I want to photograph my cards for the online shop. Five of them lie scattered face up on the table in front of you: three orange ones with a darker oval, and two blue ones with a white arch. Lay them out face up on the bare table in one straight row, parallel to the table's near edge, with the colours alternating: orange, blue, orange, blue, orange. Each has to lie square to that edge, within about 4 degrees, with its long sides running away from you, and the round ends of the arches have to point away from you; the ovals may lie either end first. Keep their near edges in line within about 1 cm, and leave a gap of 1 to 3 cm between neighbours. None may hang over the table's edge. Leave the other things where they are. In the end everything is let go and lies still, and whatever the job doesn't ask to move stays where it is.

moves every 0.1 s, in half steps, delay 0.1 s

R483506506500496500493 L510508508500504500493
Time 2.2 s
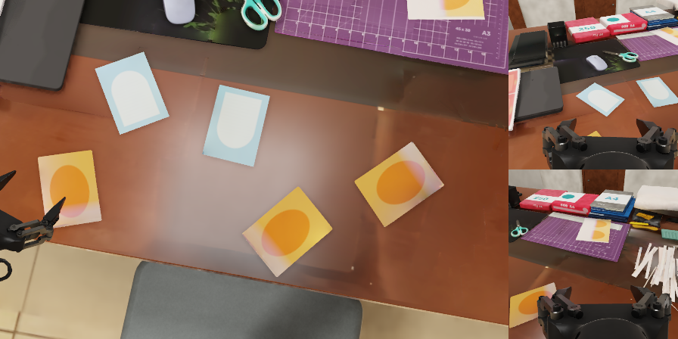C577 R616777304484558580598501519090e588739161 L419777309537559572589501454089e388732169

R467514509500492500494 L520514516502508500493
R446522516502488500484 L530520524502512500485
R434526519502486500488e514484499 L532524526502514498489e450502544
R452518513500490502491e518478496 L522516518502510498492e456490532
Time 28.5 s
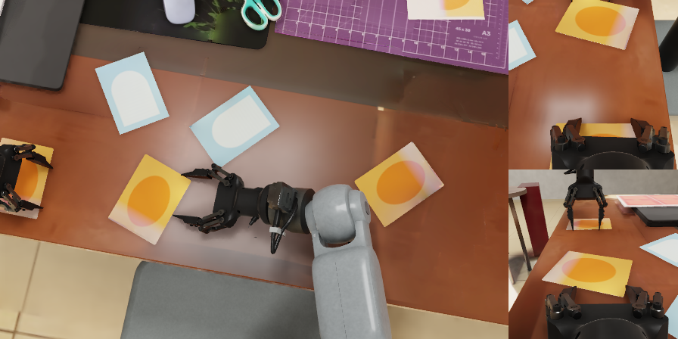C577 R465826314412544517519500598075e543776211 L406825317542590491483499401073e354723245

R565470516502516498481 L536472496498488480478
R548482512502510500486 L524486497499492488485
R549482508502510500475 L524488497499492486468
R559476509500514500478 L536482496499490478471
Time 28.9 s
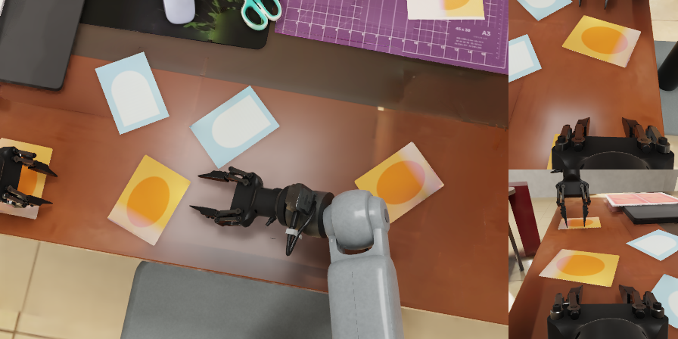C577 R474822316414545523526500597054e546775207 L411821316552585493490498401046e353721243

R572476511502516498485 L536484494499488478480
R571474505502516498474e535492464 L536490494500486480481
R573472498500518498477e540490456 L539492493499486478485
R572478492502516498484 L539492493499488478490
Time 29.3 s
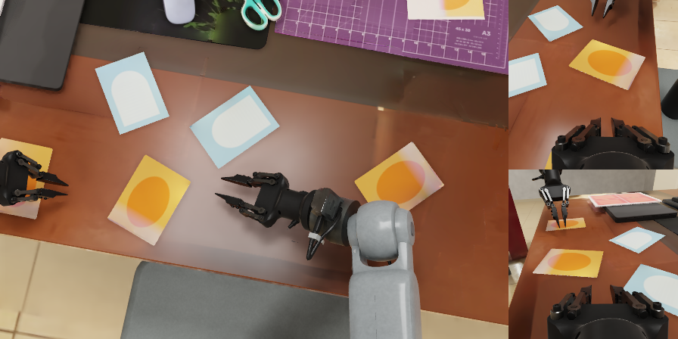C577 R488818317418546533538501592017e550774200 L419818314567575498499498400007e352721240

R568476485502516498490 L538496494501488477500
R569474477500516498493 L538498496503488475500
R565474478500514498500 L537500492501488477500
R563476472500516498500e529478438 L532502497500488482500
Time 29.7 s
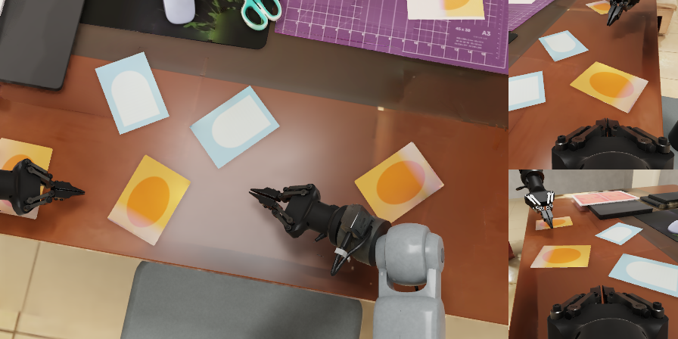C577 R500815314422547541547501588005e554772191 L426818313577564504506499400004e353724236

R562474464502516500500e530472430 L532502497502488481500
R558480456502512498500 L530504497502490481500
R556480455500514498500 L521506495501492485500
R553476453500514498500 L516504500502492489500
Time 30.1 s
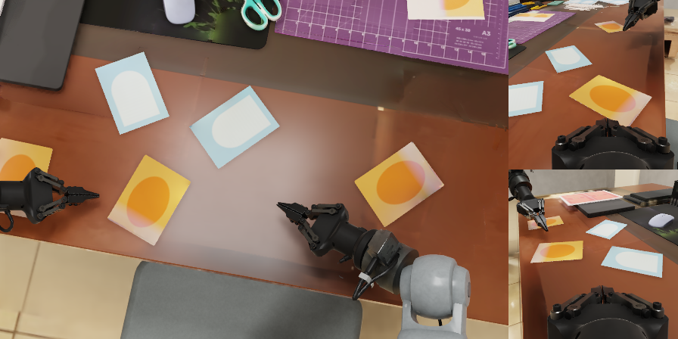C577 R511811307427548549556501583004e557767179 L432818312584554510513498401004e355728232

R549478452500514498500 L514504499502494491500
R542480458500512498500e515464439 L510502500501496496500e510518488
R533482466500508500500e517466449 L503500503e507512492
R526488470500506498500 L503496503
